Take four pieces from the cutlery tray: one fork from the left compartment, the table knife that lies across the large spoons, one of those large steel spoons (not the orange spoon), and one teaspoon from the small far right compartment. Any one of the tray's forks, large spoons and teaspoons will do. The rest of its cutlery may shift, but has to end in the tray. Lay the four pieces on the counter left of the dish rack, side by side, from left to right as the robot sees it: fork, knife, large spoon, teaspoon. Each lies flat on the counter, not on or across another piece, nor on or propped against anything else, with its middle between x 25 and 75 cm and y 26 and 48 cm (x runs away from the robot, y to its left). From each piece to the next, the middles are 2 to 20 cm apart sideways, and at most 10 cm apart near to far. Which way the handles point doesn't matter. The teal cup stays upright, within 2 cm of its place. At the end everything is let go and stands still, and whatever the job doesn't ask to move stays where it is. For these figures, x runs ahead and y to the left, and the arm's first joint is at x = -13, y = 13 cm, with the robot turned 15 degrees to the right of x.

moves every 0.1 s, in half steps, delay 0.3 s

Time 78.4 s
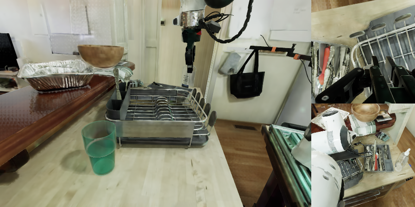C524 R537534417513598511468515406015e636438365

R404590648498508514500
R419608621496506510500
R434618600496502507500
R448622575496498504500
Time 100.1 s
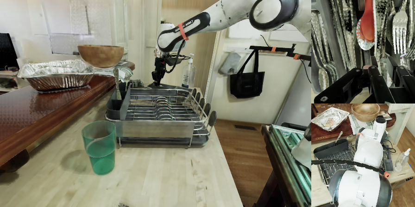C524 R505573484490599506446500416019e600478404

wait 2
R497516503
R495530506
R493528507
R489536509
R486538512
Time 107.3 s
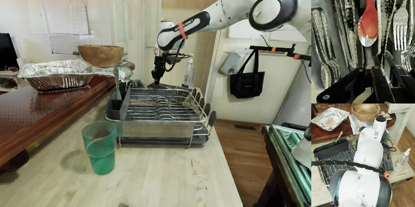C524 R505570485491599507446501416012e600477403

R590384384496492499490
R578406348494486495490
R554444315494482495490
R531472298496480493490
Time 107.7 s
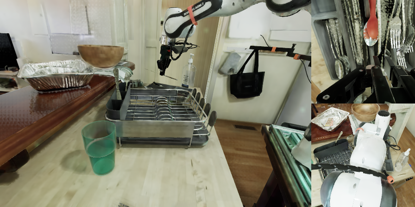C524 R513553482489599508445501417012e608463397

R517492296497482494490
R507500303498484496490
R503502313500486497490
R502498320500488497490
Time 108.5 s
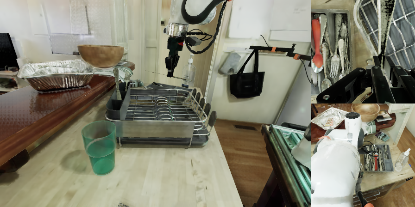C524 R519544428493600503458500409012e625443373

R491490329500488500490
R490490331500488500490
R488490329500488500490
R485490329500488500490
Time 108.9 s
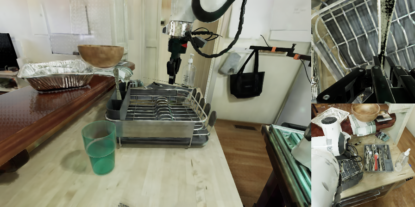C524 R518544400495600502464500407012e630440365

R485490329501488499490
R482490329500488497490
R482490329500488497490
R482490329498488496490
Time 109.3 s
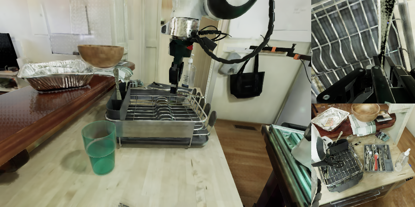C524 R517544373495600502470500405012e633438360

R481492328498488496490
R475494328498488493490
R471516332497486492490
R466538335497486492490
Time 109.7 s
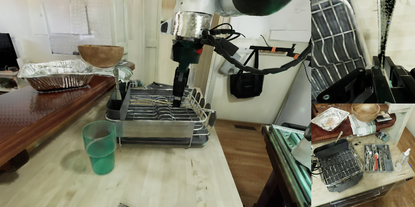C524 R516544346495600502476501403012e632439355

R465578365497490492490
R463610391496494493490
R461636430494498495490
R462652456494500497490
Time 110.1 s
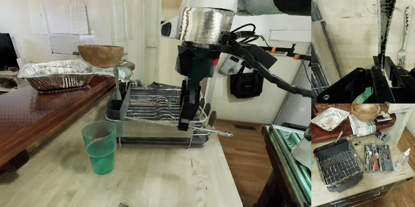C524 R517547321496600502484502401012e627440353

R463644476
R467632485
R474608489
R476588491
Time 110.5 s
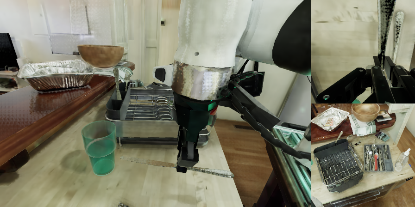C524 R515567311498600502486501401012e614446352

R479562491
R479544491
R477530492
R479522494
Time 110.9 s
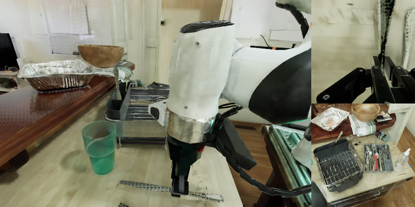C524 R514584311499600501486501401012e604452353

R479514494
R479508494
R479504494
R477502495
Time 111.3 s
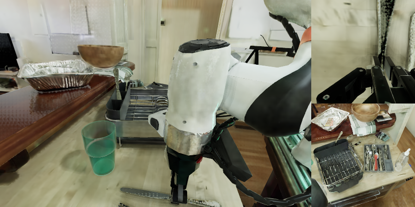C524 R515590310499600501486500401012e601455353

R479502494
R483502495
R487502496
R496502499
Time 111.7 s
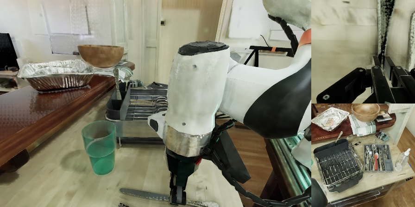C524 R514590310498600500486500401012e601455353

hold
hold
R504500501
R504500501
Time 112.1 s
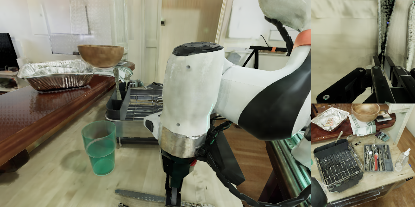C524 R511590309498600500485499401012e599456352

R506500503
R506500503
R503500503
R503498503
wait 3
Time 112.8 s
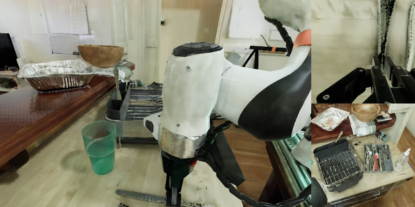C524 R512591309498600500485500401012e599457352

R500496500500500500514
R500494500500500500514
R500472500500500500514
R501452501500500500506
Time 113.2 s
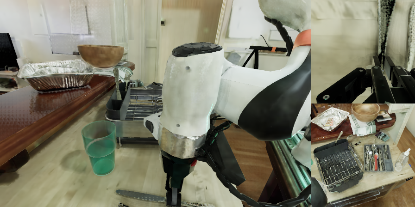C524 R512591309499600500485500401012e599456352

R504418498
R508394497
R511360497497500497500
R514340502496498496500
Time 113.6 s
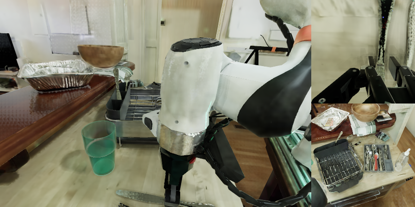C524 R511588310498600501485501401026e601455352

R513330526496496496500
R513332548496494496500
R511358587494498497500
R509384619494502497500
